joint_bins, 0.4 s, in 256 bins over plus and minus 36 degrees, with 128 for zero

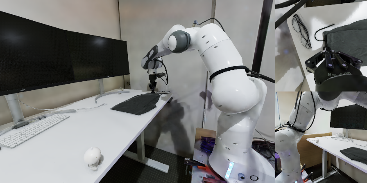R joints -29 31 -16 -86 9 117 -40, 522 -463 40, -1 -1 -100, 9 100 -1, 8. Camera 133 525 300, 48 -84 -24, -87 -48 -4

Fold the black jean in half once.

126 128 130 128 127 129 129 0
